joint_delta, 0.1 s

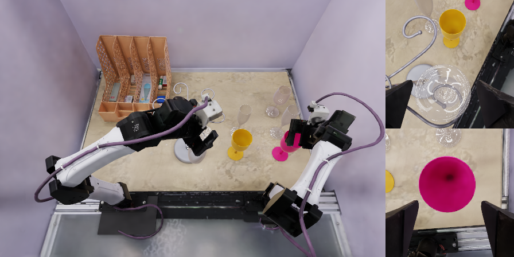R joints -39 58 60 -60 -21 -25, 204 -409 193, 59 -3 -80, -12 -99 -4, 88. L joints -64 78 94 -51 -2 -1, 163 -24 337, 38 -73 -58, -89 -46 -1, 88. Camera -161 11 951, 49 0 -87, 0 -100 0

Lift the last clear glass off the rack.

R488496538473490479501 L502491490512500503501
